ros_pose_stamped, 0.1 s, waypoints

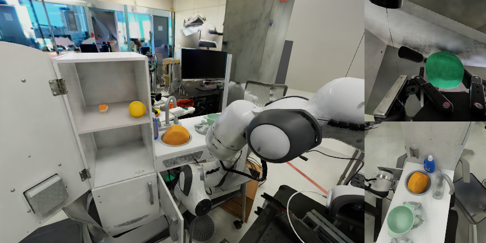R 784 36 -231, 90 -22 -38, 11 95 -29, 68. Camera 216 425 426, 69 -58 -43, -64 -77 0
pose: {position: {x: 0.7836, y: 0.0360, z: -0.2307}, orientation: {x: -0.035, y: 0.831, z: -0.153, w: 0.533}}
gripper: {position: 0.0676}

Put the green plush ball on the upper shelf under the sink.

pose: {position: {x: 0.7911, y: 0.0354, z: -0.2296}, orientation: {x: -0.034, y: 0.828, z: -0.154, w: 0.537}}
gripper: {position: 0.0680}
